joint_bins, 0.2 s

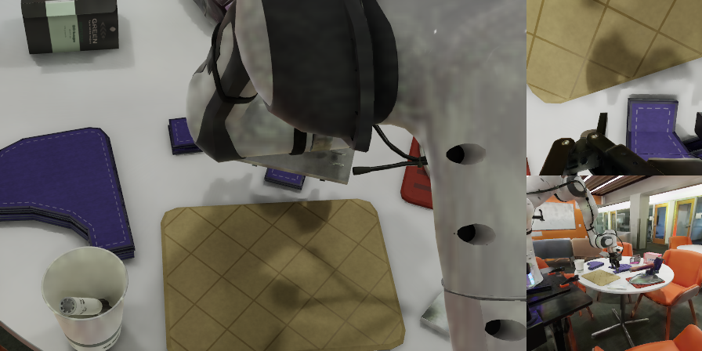R joints 13 53 -7 -105 5 163 19, 642 59 29, 11 -5 -99, 27 96 -2, 85. Camera -14 191 871, 60 -9 -79, -5 -100 8

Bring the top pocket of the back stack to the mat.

128 130 128 129 128 129 128 247
